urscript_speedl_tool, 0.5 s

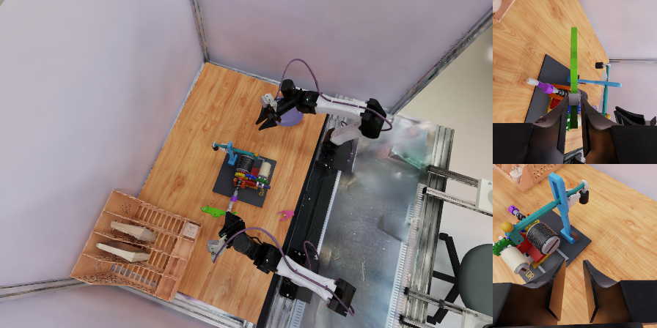R 58 1136 532, -84 30 -45, -45 7 89, 26. L -72 1117 141, -68 45 57, -7 -83 56, 13. Camera 1349, 0 95 30, 100 0 0

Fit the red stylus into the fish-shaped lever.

speedl(in_tool([-0.100, 0.079, -0.067, -0.42, -0.10, 0.14]), a=5) # right
rq_move(173) # right
speedl(in_tool([-0.001, 0.001, 0.000, 0.00, 0.00, 0.01]), a=5) # left
rq_move(255) # left
